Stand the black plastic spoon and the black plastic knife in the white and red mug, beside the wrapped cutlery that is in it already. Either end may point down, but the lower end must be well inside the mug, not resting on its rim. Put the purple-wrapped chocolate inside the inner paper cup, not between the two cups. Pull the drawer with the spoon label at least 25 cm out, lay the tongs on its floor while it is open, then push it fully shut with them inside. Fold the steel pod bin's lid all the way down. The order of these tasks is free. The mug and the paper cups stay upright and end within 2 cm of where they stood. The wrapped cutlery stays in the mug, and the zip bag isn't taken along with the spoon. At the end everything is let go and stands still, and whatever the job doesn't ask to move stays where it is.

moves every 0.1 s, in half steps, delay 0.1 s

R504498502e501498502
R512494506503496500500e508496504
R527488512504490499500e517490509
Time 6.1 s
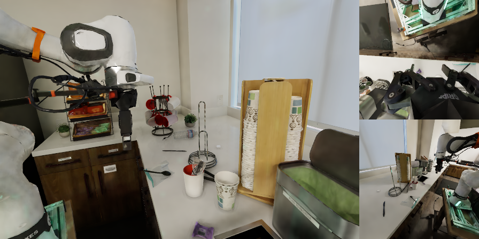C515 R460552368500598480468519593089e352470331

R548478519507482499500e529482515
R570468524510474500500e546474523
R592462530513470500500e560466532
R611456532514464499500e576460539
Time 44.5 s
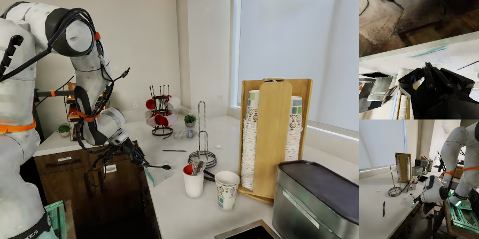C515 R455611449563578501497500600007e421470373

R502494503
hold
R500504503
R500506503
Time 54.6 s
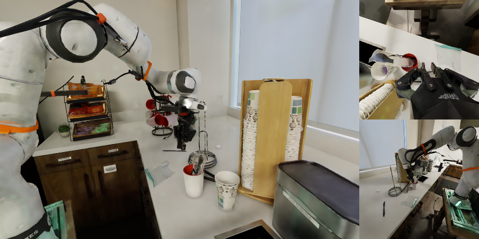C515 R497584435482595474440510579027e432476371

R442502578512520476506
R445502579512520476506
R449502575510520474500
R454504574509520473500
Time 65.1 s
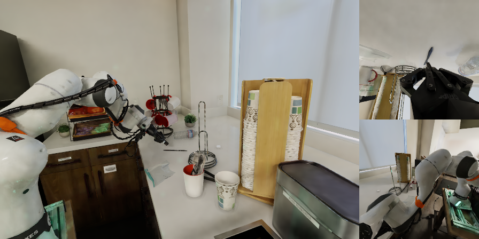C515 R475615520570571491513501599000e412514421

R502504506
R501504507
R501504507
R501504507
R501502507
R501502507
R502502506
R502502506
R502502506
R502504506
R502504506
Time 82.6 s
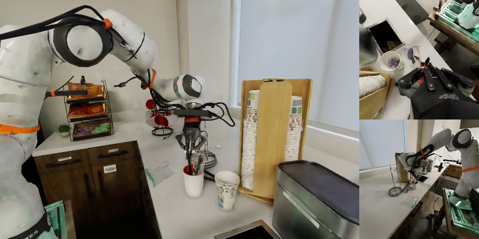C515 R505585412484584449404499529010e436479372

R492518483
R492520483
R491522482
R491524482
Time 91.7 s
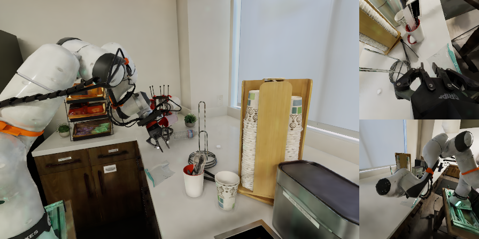C515 R475601468551572454414543472034e432492396

R332592684534460466500e478614598
R317586675539464472500e467614591
R309578661544468478500e460612582
R305570644546470484500e455608573
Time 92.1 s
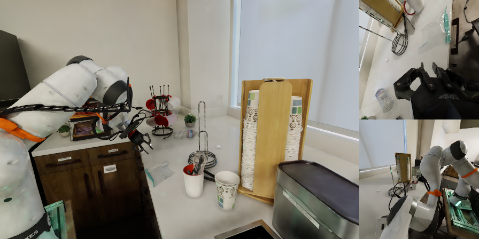C515 R448615496570568480430561463034e428507410

R306560625547474489500e452602562
R314552606545478493500e451594554
R328542588542482498500e452586545
R348532572538486501500e454574536
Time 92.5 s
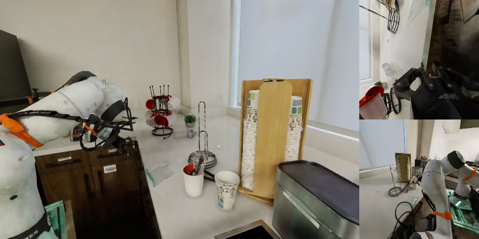C515 R418625514574567507438572469034e421521419

R372524557532490503500e461562528
R401514542526492500500e468548520
R432506530520494500500e477534513
R459498519512496499500e486520508
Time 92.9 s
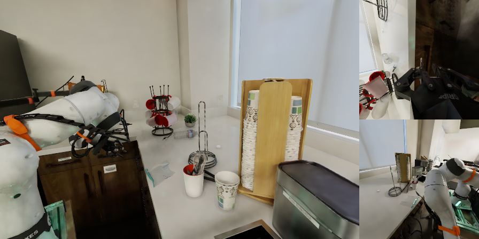C515 R399630522572566521438575476034e416529423

R479492512508498497500
R487488510505498496500
R488486507505498496500
R485488507505498496500
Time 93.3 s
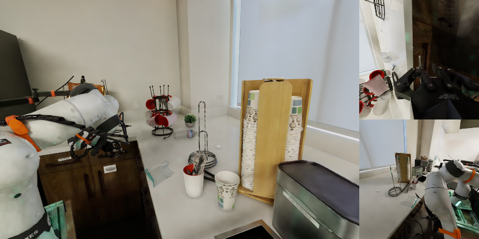C515 R398631523572566522437575478034e415532424

R484488505505496496500
R485490504505498496500
R488494501
R494496499
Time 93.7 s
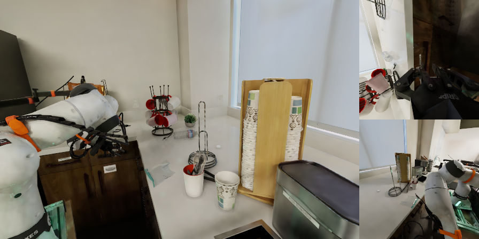C515 R396630524572565524438576479034e415532424

hold
hold
hold
hold
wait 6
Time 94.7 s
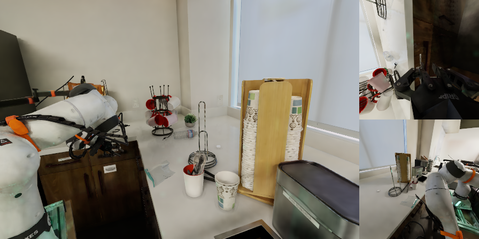C515 R396629524573564524439577480034e414532424

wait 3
R515524506
R534546514499498498500
R546566520
R554582527500498500500
R554590534500498500500
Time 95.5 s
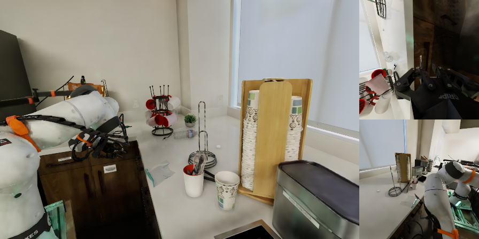C515 R400634524574563524441578480034e415534424

R551586536
R547580537500498500500
R544574537
R541564536
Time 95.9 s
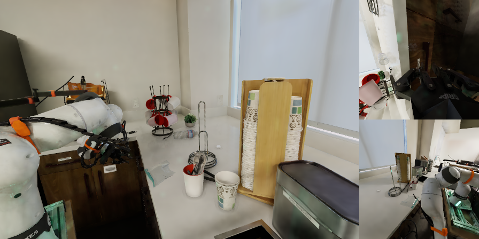C515 R409645526574562525441578480034e416541424

R538556536e469538509
R537546535e466532509
R531536534
R519526528
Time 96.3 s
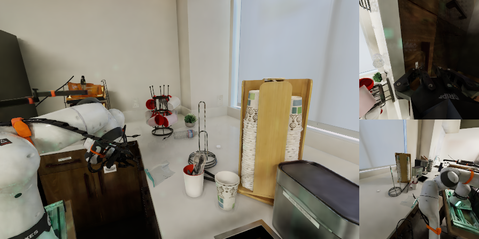C515 R416653529574562526441578481034e416545424

R514524525
R510522523
R510522520e465514510
R510522520e465512510
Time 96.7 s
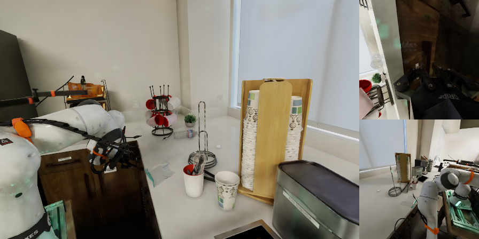C515 R419655531574562526441578481034e415547424

R506516518
R505508519
R505508519
R506508518
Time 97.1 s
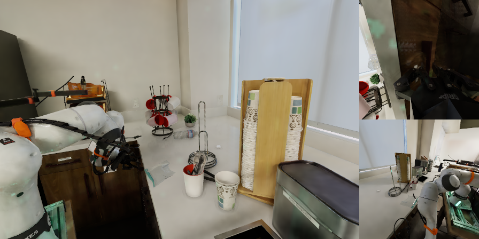C515 R421658531574562526441579480034e414548425

R504508515497500500466
R500510513497500500466e471506508
R497508512496500501470e471506508
R495506514497500500481
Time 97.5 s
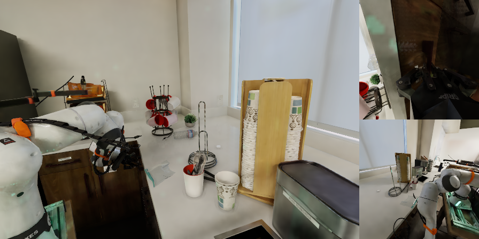C515 R422659532574562526441579480017e413548425

R498502514497500500486
R498502514497500500486
R498502514497498500486
R498502514
